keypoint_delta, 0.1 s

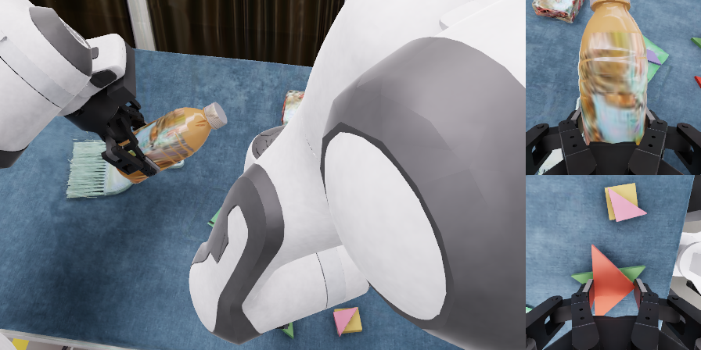R 23 786 377, 0 100 -2, -5 -2 -100, 45. L -169 709 583, 48 88 5, 15 -2 -99, 60. Camera 820, 0 80 60, 100 0 0

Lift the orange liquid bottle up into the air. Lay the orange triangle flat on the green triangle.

R500503495498499465502502545 L492501517516486535534482457
